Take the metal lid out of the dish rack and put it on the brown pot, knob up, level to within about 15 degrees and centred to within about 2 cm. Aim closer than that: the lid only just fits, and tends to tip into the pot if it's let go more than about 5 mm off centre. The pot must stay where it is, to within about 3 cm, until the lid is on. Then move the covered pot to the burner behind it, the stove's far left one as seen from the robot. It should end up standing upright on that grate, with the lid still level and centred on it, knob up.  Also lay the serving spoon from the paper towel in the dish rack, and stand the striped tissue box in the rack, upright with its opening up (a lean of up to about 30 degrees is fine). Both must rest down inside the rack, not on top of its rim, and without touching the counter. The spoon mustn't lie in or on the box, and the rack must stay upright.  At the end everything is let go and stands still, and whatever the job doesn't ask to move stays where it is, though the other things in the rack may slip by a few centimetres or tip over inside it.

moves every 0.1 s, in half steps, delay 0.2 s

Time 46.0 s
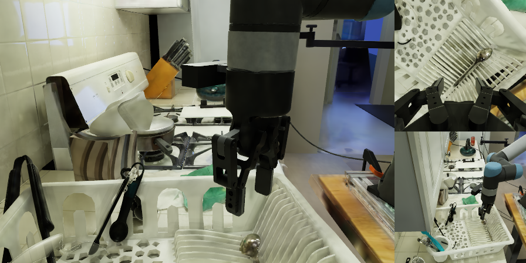C518 R514552341496600499565503576058

R332502733508498539500
R351498768516498541500
R383494785523500540500
R417490781526500534500
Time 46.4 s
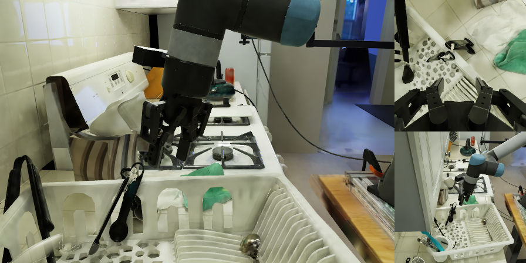C518 R485552375473596501561516577058

R452488754528500526500
R479490702525502518500
R495496630517502510500
R502504558507502503500
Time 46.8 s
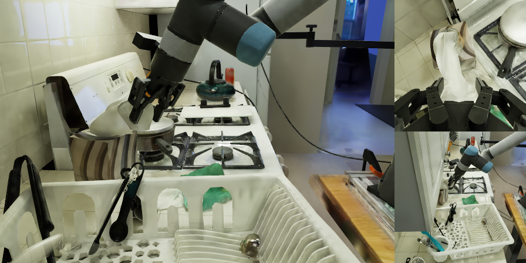C518 R471549419455588514558517580058

R502506514
R502508501
R502506501
R502506501
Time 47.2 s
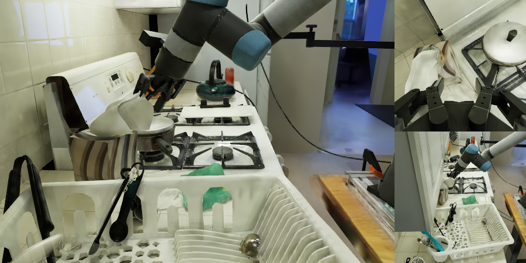C518 R470548435451585521558513580058

R502506501
R502504501
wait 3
R500502491498500499500
R499506464494502495500
R500512425485504491500
R506514384477508483500
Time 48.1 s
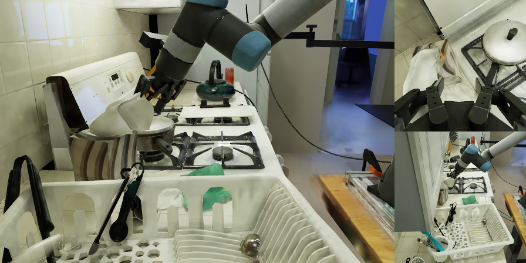C518 R470549435452585520558514580058

R516514351471512478500
R530508326470516470500
R548504311471518467500
R568498302476520462500
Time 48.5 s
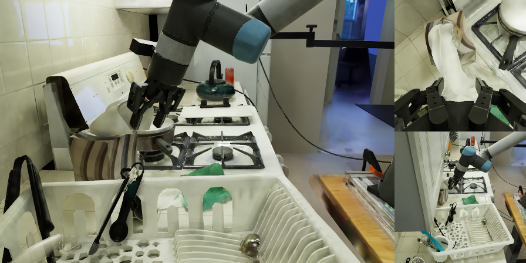C518 R472553414464593510565517574058

R589492303484522459500
R604484315489522457500
R616478331495522458500
R619472353500520462500
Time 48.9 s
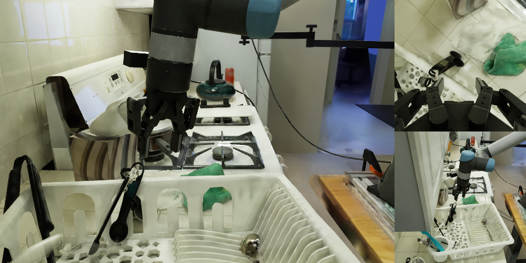C518 R486554379489599500578509562058

R615468377506518468500
R602468404508514473500
R581472430507512479500
R551480457505506489500
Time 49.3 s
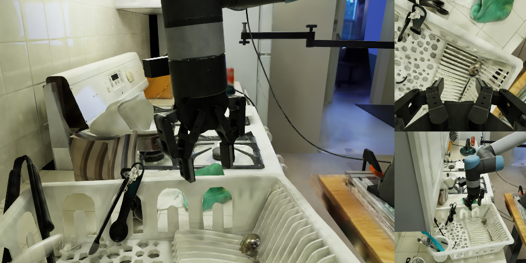C518 R507550354513599500585488552058

R523488480
R505492494
R500494496
R500494496
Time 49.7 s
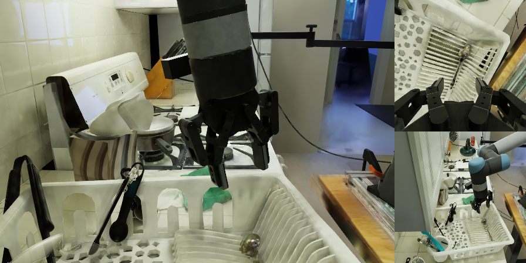C518 R516548347521598503586480548058

R499494497
R501496498
hold
hold
hold
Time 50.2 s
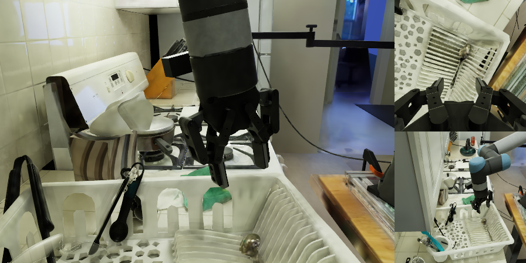C518 R516547346520598503586481548058

hold
R502510501501506498460
R504522500503512499460
R506534501503518499460
R506526501502512501469
R505526503503512499483
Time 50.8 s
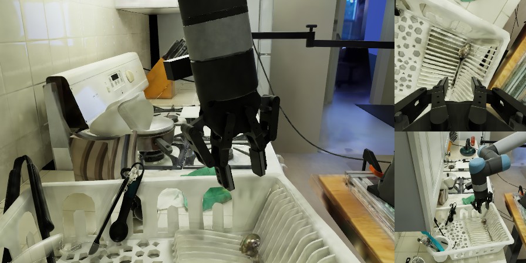C518 R516548346521598503587480545042

R505530503503512499495
R507538503504516500500
R508538502504516500500
R505528503503512499500
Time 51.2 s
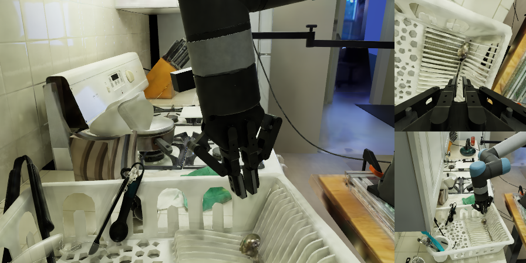C518 R517553346520598502591480536011

R505528503503512499500
R507532503503514499500
R508540502504518500500
R508540502504516500500
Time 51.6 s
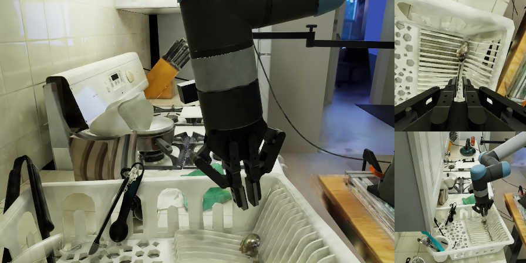C518 R518558346520598502594480528011

R505530503503512499500
R507528503503510499500
R508530502503510499500
R508536502503510499500
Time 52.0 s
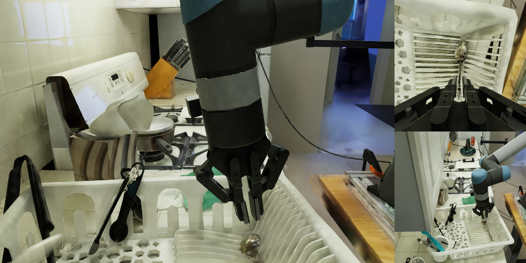C518 R519563346520598502596480519011

R507532503503510499500
R507530503501506498500
R507526503
R505526503
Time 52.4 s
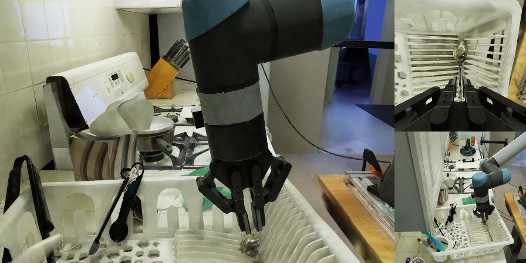C518 R520567347520598502597480513011

R505524503
R505522503
R505520503
R504520502
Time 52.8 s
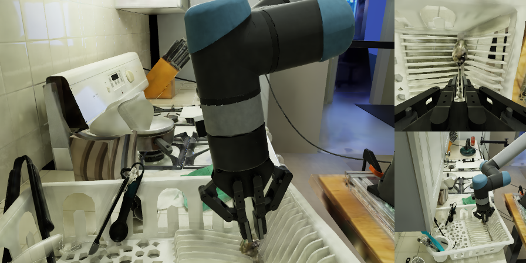C518 R521571347520598502597480513011

R504520502
R504518502
R505516503
R505514503
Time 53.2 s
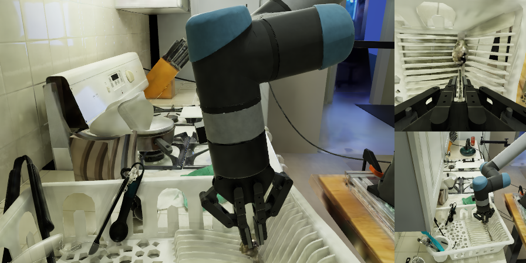C518 R521573347520598502597480513011

R504514502
R504514502
R504514502
R505512503
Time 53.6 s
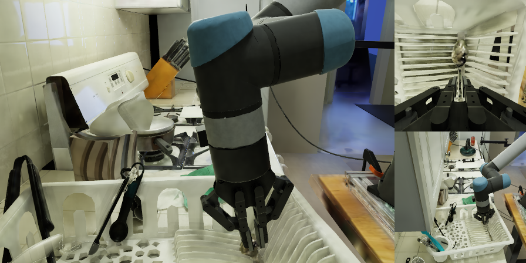C518 R522574347520598502597480513011

R504512502
R504512502
R504512502
R504512502
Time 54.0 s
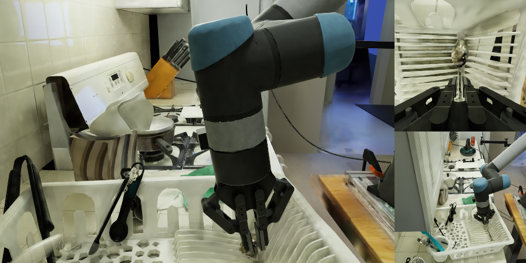C518 R522575347520598502597480513011

R504512502
R504512502
R504512502
R504512502
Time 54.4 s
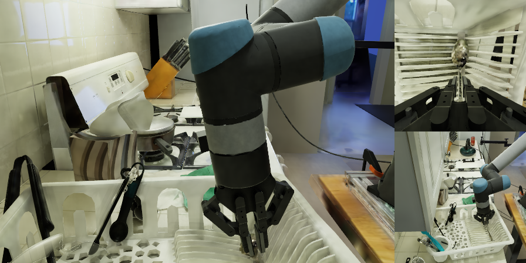C518 R522576347520598502597480512011

R504510502
R504508502
R504508502
R504508502
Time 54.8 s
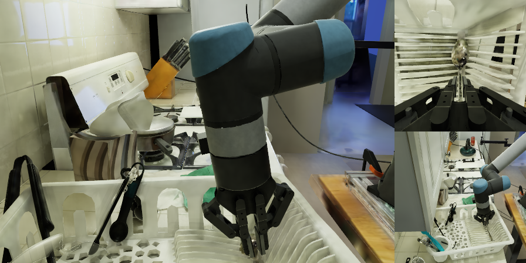C518 R522577347520598502597480512011

R502506501
hold
hold
hold
